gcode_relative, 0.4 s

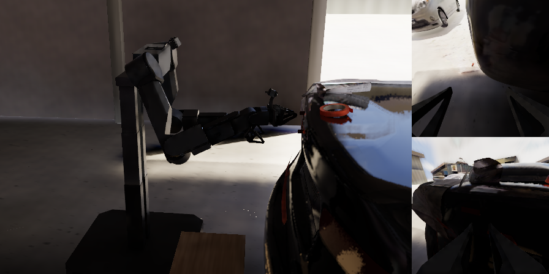R 724 -253 1039, 95 30 0, 30 -95 0, 29. L 611 269 748, 85 8 -52, 2 -99 -13, 99. Base. Camera 602 -2054 1590, -12 93 -34, 99 12 0

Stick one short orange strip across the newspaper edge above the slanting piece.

T1 G91 G1 X1.9 Y-0.2 Z-0.8 A-0.3 B0.1 C-0.2 S18.2
